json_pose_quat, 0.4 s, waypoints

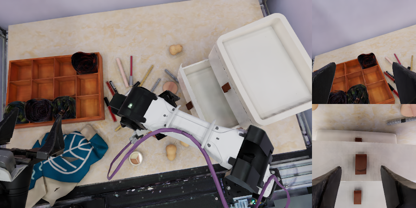R 276 -92 141, 13 -45 -88, 95 30 -1, 61. L 276 263 318, 94 -30 13, -29 -95 -15, 89. Camera 157 6 764, 23 -4 -97, -16 -99 0
{"right": {"position": [0.276, -0.092, 0.141], "rotation": [0.191, 0.573, 0.783, -0.146], "gripper": 0.061}, "left": {"position": [0.276, 0.263, 0.318], "rotation": [0.061, 0.642, -0.151, 0.749], "gripper": 0.089}}

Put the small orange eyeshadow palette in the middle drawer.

{"right": {"position": [0.261, -0.013, 0.113], "rotation": [0.077, 0.392, 0.917, 0.008], "gripper": 0.089}}
